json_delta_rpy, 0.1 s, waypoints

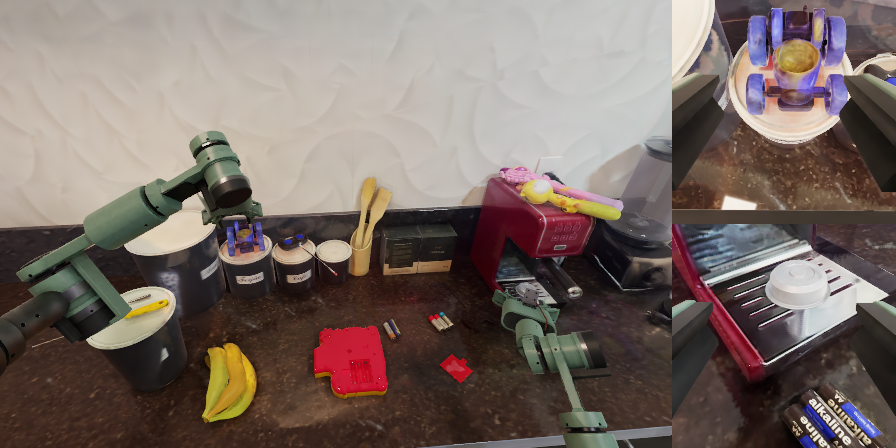R 699 -491 75, 79 -47 -40, -51 -86 -1, 64. L 778 245 281, 61 18 -77, 28 -96 0, 58. Base. Camera 98 -2 690, 85 0 -53, -1 -100 -1

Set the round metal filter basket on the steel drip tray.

{"done": true}
